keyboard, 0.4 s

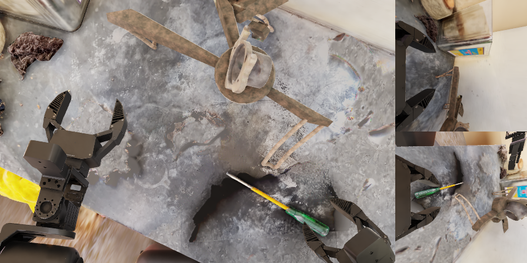R 199 751 -70, -39 77 50, 76 -4 64, 61. L -228 697 165, 17 27 95, 98 -2 -17, 94. Camera 860, -5 99 12, 100 5 0

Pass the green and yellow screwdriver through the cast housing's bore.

R> a2 f18 s8 k4 q9 l3 x1
